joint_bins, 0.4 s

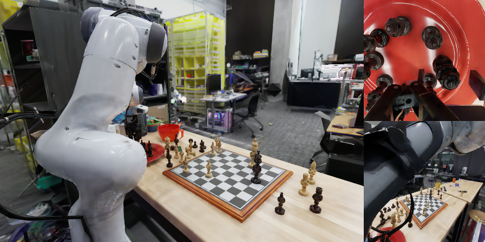R joints 22 25 35 -112 -22 132 70, 353 499 52, 1 -2 -100, 1 100 -2, 59. Camera -100 -405 431, 64 73 -26, 75 -66 -3

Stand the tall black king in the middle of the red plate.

97 74 130 103 170 115 77 150
